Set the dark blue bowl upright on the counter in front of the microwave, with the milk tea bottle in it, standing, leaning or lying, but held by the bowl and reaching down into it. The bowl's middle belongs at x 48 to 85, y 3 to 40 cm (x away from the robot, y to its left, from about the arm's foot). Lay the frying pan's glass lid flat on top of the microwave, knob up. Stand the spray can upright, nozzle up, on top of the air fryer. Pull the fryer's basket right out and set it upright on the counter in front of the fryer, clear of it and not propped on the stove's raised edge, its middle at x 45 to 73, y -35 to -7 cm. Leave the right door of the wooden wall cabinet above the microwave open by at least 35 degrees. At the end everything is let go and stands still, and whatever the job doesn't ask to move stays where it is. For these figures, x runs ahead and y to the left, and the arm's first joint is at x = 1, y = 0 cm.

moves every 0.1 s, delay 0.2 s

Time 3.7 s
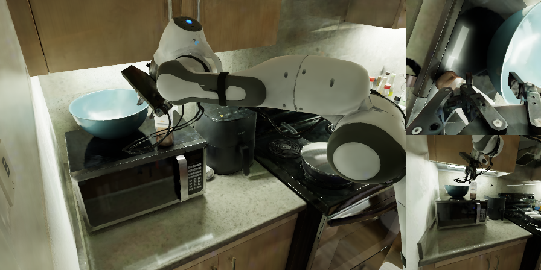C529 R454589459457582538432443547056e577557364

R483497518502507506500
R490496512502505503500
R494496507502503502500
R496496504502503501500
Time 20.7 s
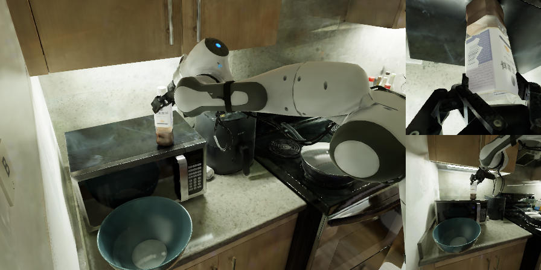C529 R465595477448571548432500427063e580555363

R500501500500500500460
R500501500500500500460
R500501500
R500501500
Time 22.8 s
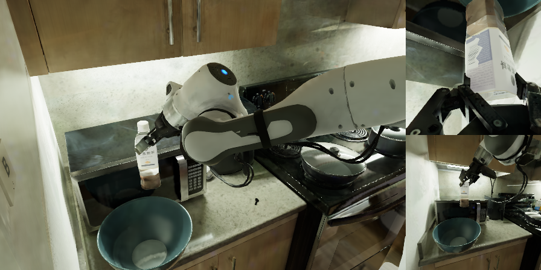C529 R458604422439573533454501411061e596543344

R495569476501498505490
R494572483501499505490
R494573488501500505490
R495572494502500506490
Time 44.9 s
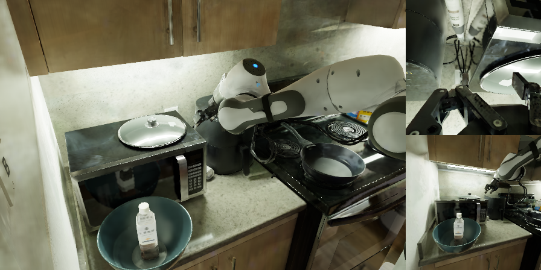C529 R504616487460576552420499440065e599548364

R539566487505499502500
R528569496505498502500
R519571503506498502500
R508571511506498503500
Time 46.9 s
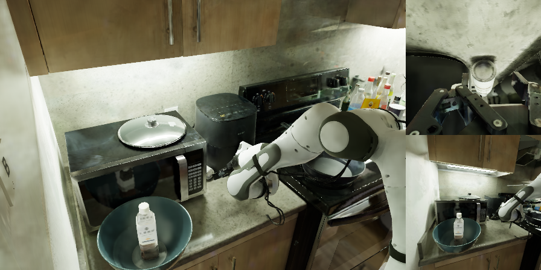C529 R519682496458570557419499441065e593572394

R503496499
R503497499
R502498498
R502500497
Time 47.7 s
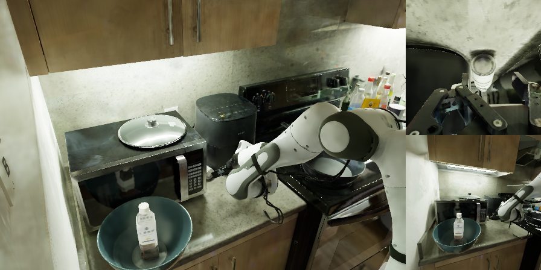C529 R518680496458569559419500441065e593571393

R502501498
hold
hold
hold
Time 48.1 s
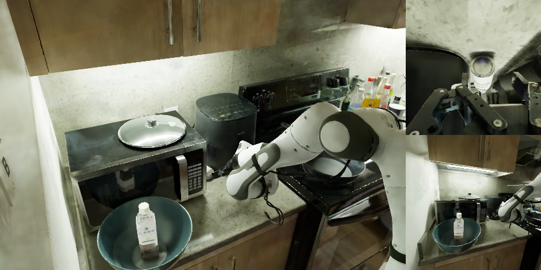C529 R519681495458569558419500441065e593571393

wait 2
R496505506501500501500
R492511512502501502500
R486518521503502503500
R480525531505502504500
R476527536506502504500
R475528538506503505500
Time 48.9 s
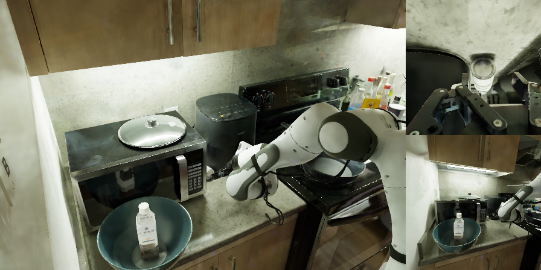C529 R518682496458570558419500441065e592573394

R477525535505502504500
R478522533505502504500
R481518530504502503500
R484516527504502503500
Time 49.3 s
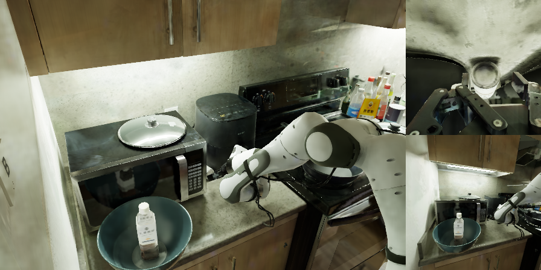C529 R513689503457568560418500442065e588581398

R486514523503501502500
R488512519503501502500
R491510516
R494509513
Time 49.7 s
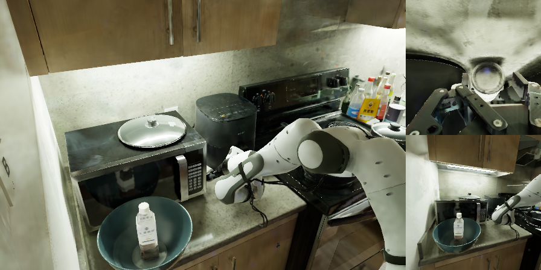C529 R510692507457566562418500443065e585587400

R495508511
R496507509
R496507508
R496507508
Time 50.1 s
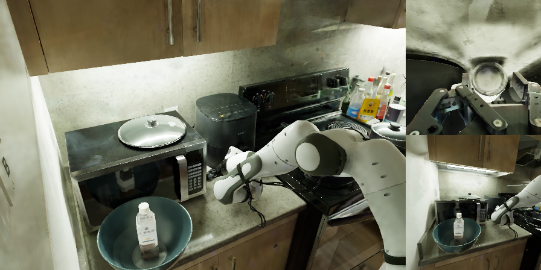C529 R509693509457565562418500443065e584590401

R497506507
R498505506
R499502504
R499499502
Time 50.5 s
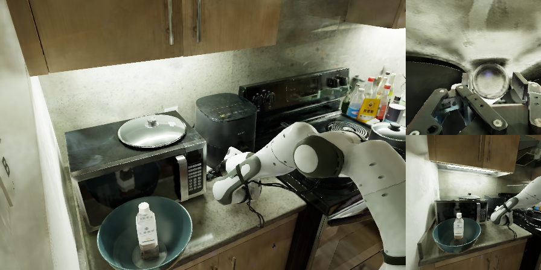C529 R508694510457565562418500443065e584592402

R501498501
R502497501
R502497501
R502497501
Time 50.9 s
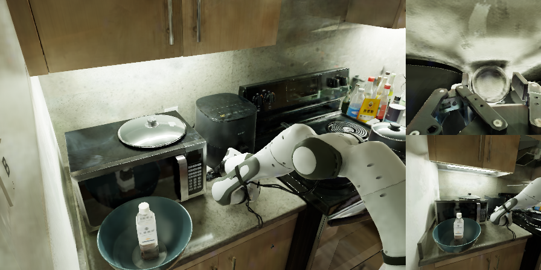C529 R507695511456565563418500443065e583593402

R502497501
R502497501
R502498501
R502499500
R502499500
R502499500
R502499500500500500460
R502499500500500500460
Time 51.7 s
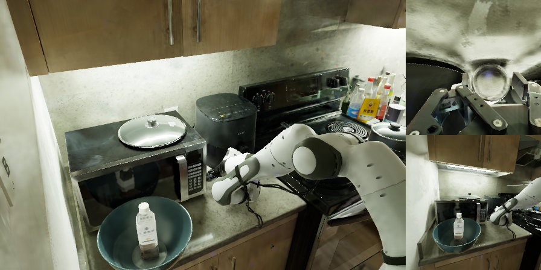C529 R507695511456564563418500443065e583593402

R501500499499500500460
R500501497499500500460
R500501497499500500460
R500501497499500500460
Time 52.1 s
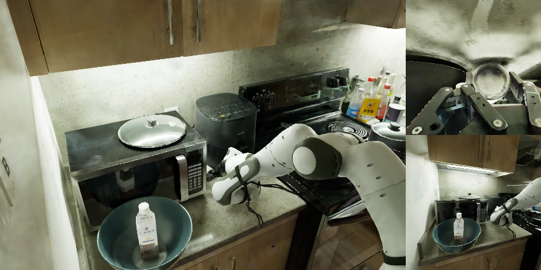C529 R508694511457564564417500444055e584593402

R500501497
R500501497
R500501497
R500501497
R507501488
R515500478
R527500462497500499490
R536499449495500498490
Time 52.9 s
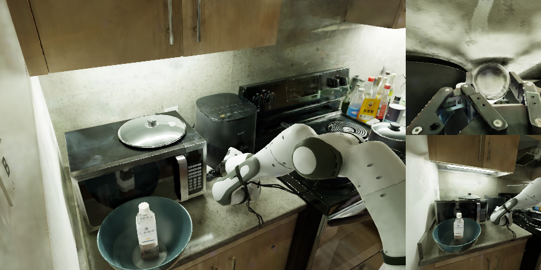C529 R509694511457564564417500444055e584592402

R543499438492500496490
R548500431490500494490
R550501427487500493490
R551501426486501493490
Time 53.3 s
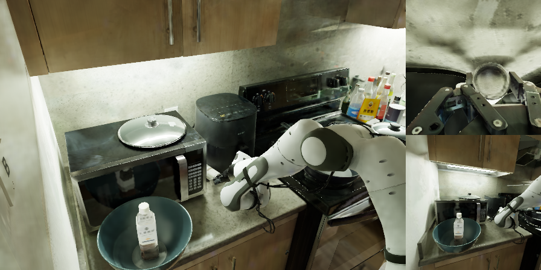C529 R516694503458565563417501445055e587586400

R547501428485502493490
R543502432485503493490
R536502440486503494490
R531502447487502495490
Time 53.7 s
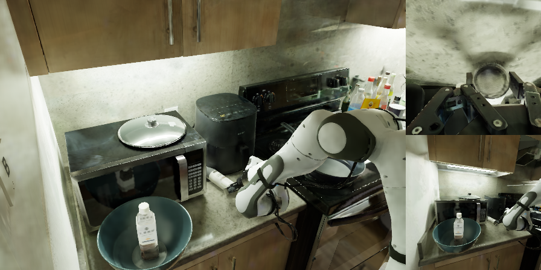C529 R533694484465575557416502445055e593571393

R524502459489502496490
R519502468491502497490
R511502479493502499490
R505502486495502500490
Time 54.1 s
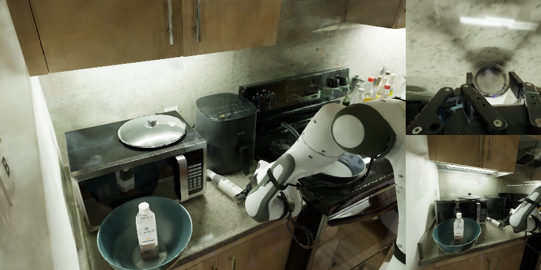C529 R542694471470581550416502446055e596562386

R501502492496501500490
R499502495496501501490
R498502496496501501490
R498502496496501501490
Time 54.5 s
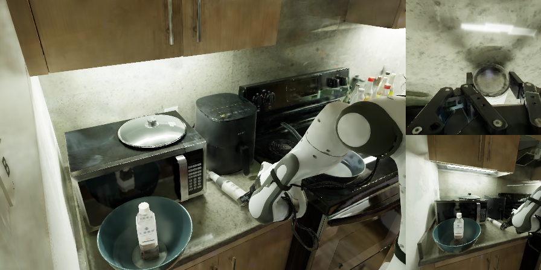C529 R544695468471583549415502447055e597560384

R498502497497501501490
R498502497
R498502498
R498502498
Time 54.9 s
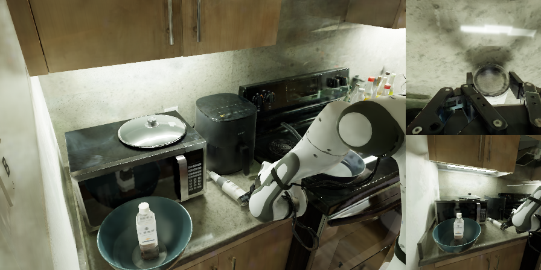C529 R544695467472584547415500448055e597560383

R498502498
R498502498
R498502498
R498501498500499500526
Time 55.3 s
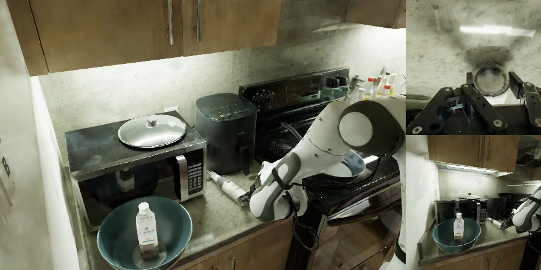C529 R544695467471584547414500448055e597560383

R498501498500499499526
R496501502496498497525
R493497509493497494518
R488492520488495490508
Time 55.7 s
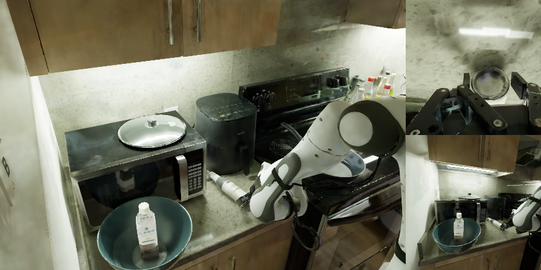C529 R544696465472585544415499448067e597559383

R484486529485493487500
R480483535482493485500
R478484537481493484500
R478489539481493484500
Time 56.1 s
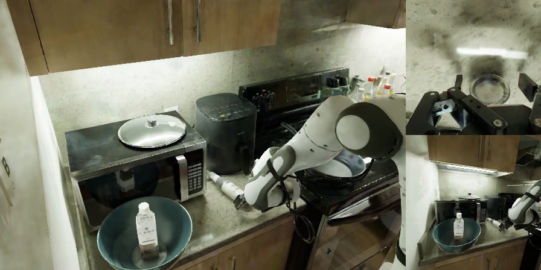C529 R543698466480594527417499444080e594559381

R477496541481495483500
R477504542482496484500
R476509542483497484500
R476512540486498486500
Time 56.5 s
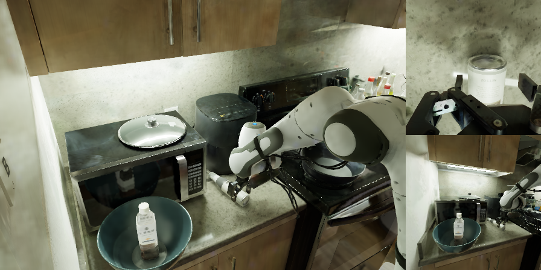C529 R540693470496600502421498438080e589563382

R476513538489499488500
R477512533493499491500
R478510530496499493500
R480507525500499496500
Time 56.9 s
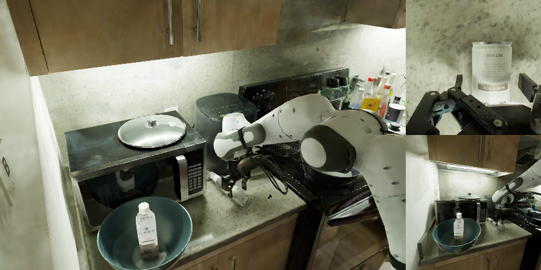C529 R537694475510598483422497438080e582576391

R482505521502498498500
R484503517503498499500
R486501514503498499500
R487501512504499500500
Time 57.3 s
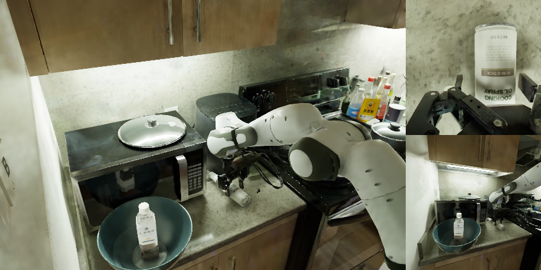C529 R536696479515596478422498438080e579585396

R487501511504499500500
R488501509503499500500
R490501507
R494501505
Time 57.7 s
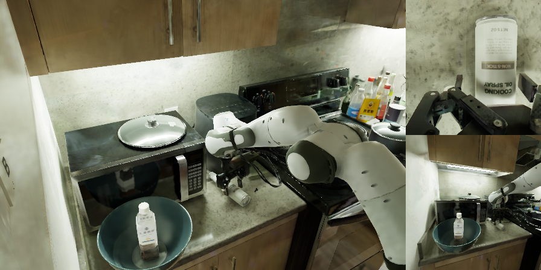C529 R534696480516597479422499437080e578588397

R498501503
hold
hold
R500499498
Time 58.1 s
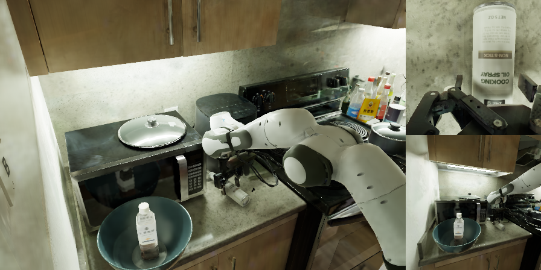C529 R532696482516597481423501437080e577590397

R500499498
R500499498500501501460
R500499498500501501460
R500499498499500501460
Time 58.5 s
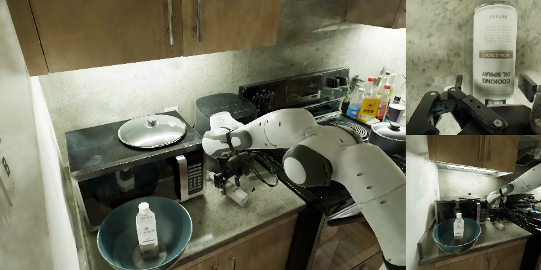C529 R532696482516597481423501437078e577590397

R500499498499500501460
R500499498499500501460
R500499498499500501460
R500499498499500501460
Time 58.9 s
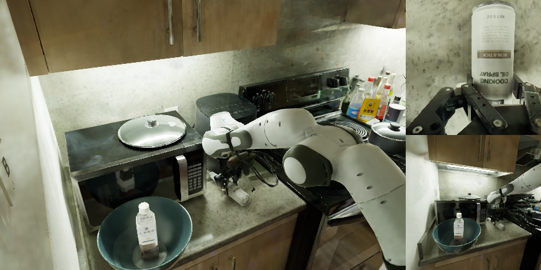C529 R532696482516597481423501437054e577590397

R500499498499500501460
hold
hold
hold
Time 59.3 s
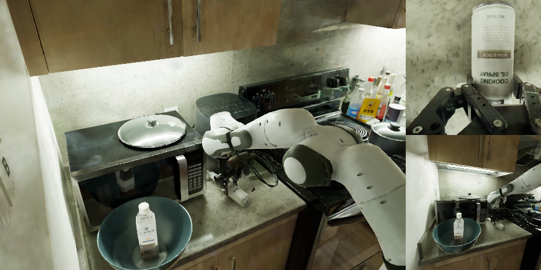C529 R532696482516597481422500437054e577590397

R502499499
R503485500503500503490
R504471500507501506490
R507448502514502510490
R509429500519502513490
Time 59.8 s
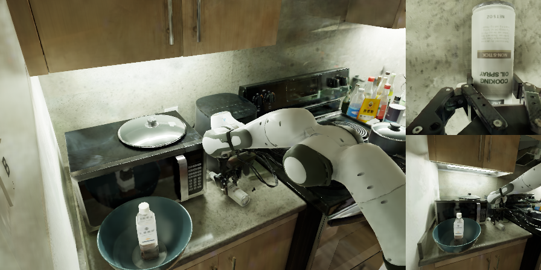C529 R532696482515597481422500438054e577590397

R513415497523503515490
R516410494525504516490
R519410494528505517490
R522412498530506517490
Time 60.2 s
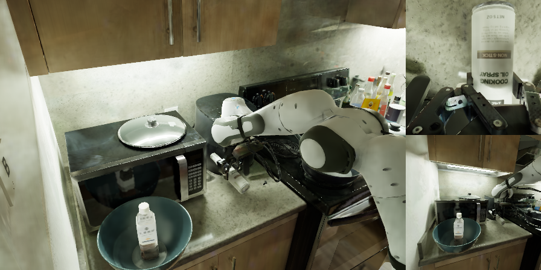C529 R532677488500600499419500442054e584572388

R524412505532508518490
R527412509533510518490
R527411516534511518490
R524409521535511518490
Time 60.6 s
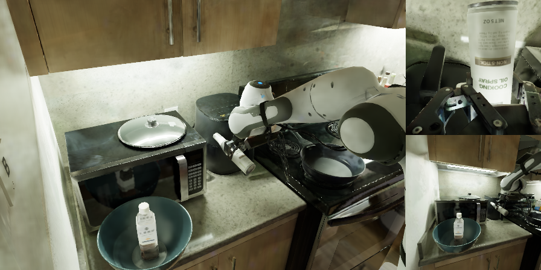C529 R535652489483595526416500446054e594553372

R517409530535510518490
R512414532534509517490
R502424538531506515490
R495432544530505514490
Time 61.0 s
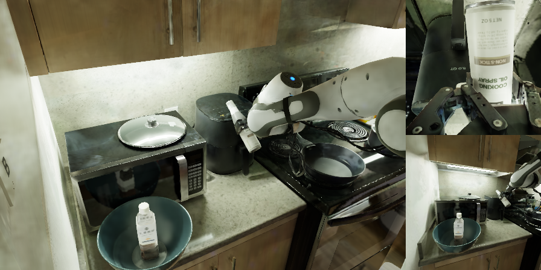C529 R542629497473579555411501454054e603546361

R488440555528503511490
R483446567527501509490
R475458580525500508490
R471468589524500508490
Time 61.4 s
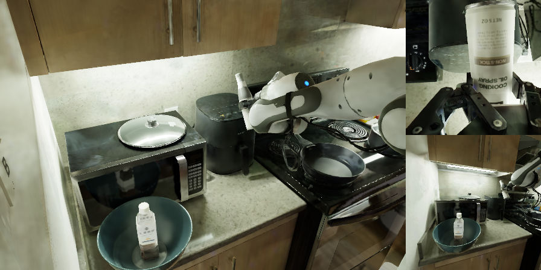C529 R544605511467552579407498462054e604547363

R465481594522499507490
R459491595520499506490
R460501584518498505490
R462506572516498504490
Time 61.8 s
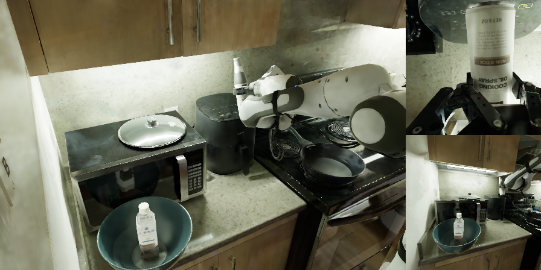C529 R540598532466534587407497464054e600557380

R468508550514498502490
R474507531511498501490
R478506516508498500490
R481509508506497499490
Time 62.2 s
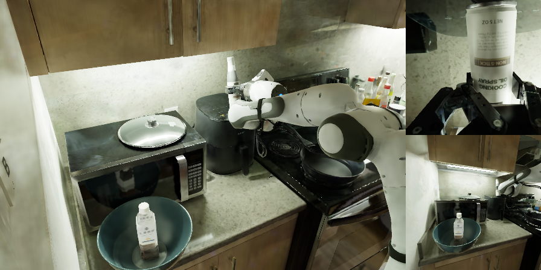C529 R534602551465524591406496465054e595574396

R482509503504497498490
R483510501504497498490
R484510500503497498490
R484510499503497498490
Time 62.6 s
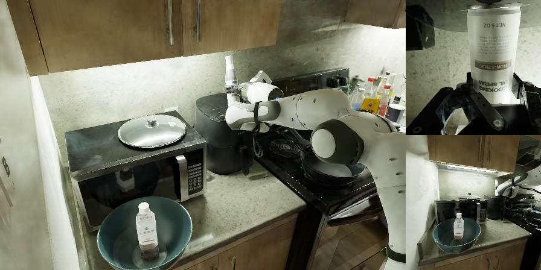C529 R533602554465520592406496465054e593579399

R484510499502497498490
R484510499502497498490
R486510499501497498490
R489510499
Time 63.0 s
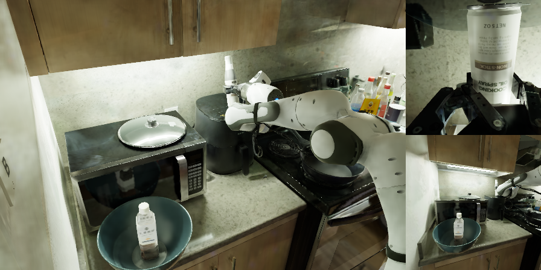C529 R532602554464519592407497464054e593580400

R493510499
R496510499
R497510499
R498510499
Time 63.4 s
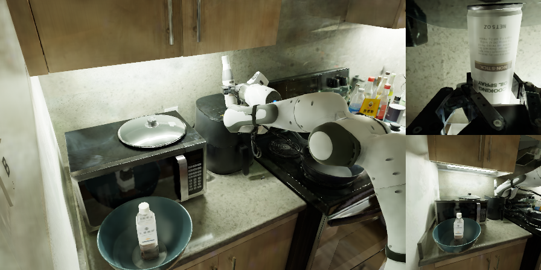C529 R529602554463517591407499463054e593582400

R498510499
R500510496
R501509492
R504509488
R506509483
R509509479
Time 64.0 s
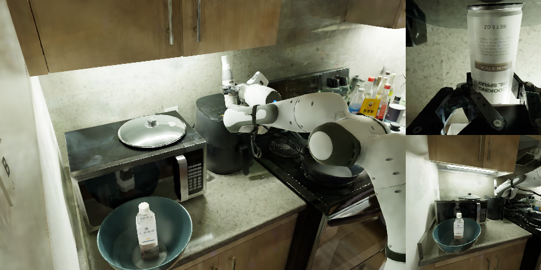C529 R529602554463516591407499463054e593582401

R511510476497500499490
R512510476496500498490
R512510476495500498490
R511510480495500498490
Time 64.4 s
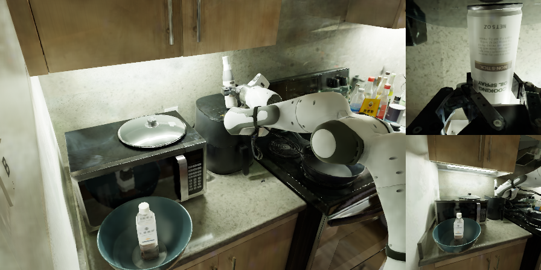C529 R530601552463514592407499463054e594580400

R510510483495500498490
R510510486495500498490
R509510487496500498490
R509509488496500498490
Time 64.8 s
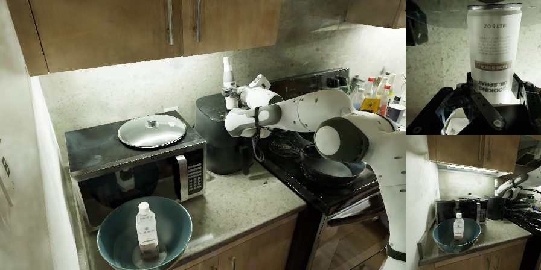C529 R530602549463514592407499462054e595578399

R509509489496500498490
R509509490496500499490
R508509491496500499490
R506509493496500499490
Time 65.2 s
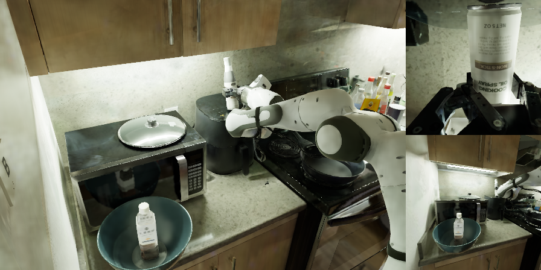C529 R531602548463515592407499462054e596576398

R504509494496500499490
R501509496497500500490
R500508498
R499508499
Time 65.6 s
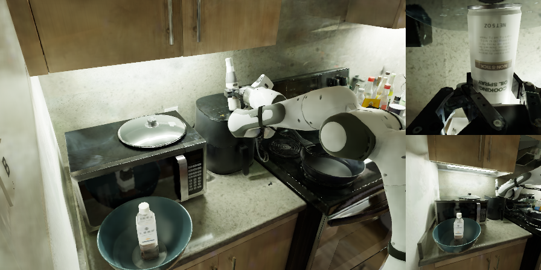C529 R533602547463516591407500463054e597574397

R499508500
R499508501
R498508501
R498500504
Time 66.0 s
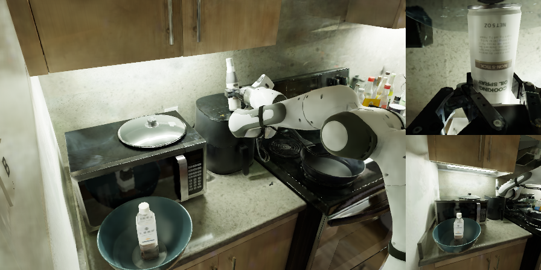C529 R533602546463517591407499463054e597573396

R498493507
R493489513503500501490
R489486519507500503490
R484485524511500504490
R480484528514500506490
R480489526515501506490
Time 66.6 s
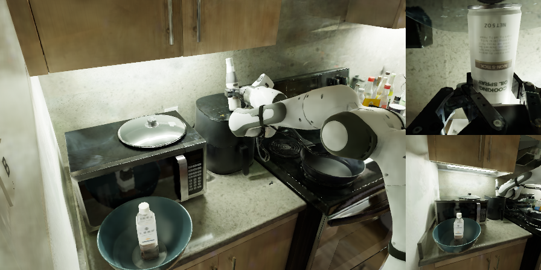C529 R533602547463517591407499462054e597574397

R482494523514501507490
R485497518512501506490
R487500514510501504490
R489500511507500504490
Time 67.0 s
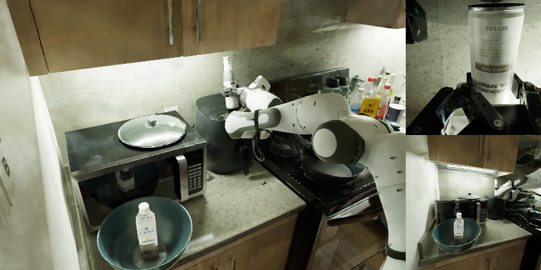C529 R530601552462509592407499462054e595582401

R490501508506500503490
R490501507505500503490
R491501506504500503490
R491501505504500503490
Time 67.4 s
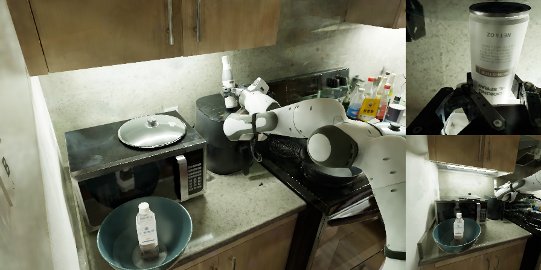C529 R529601553462505593407500462054e594586403

R491501505503500502490
R491501504503500502490
R491501504503500502490
R493504504
R495508503501500501490
R497512501499500501490
R500517500498500500490
R502518495496500499490
R504519490493500498490
R505520486491500497490
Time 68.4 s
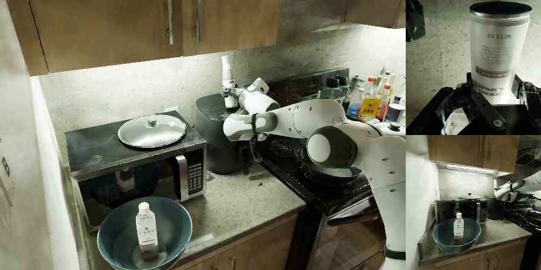C529 R529601554462505593407500462054e594586403

R507520483490500497490
R508521481489500497490
R508521480488501497490
R509521479488501497490
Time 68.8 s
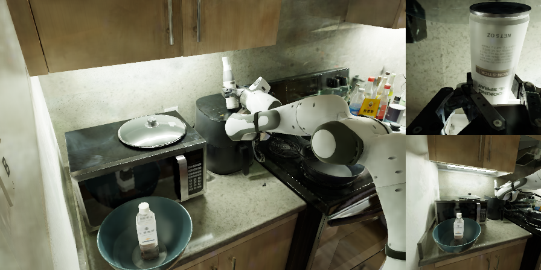C529 R530602551462509592408500462054e595581401

R508520479488501496490
R507515484490501497490
R506509489492501497490
R504505495494501498490
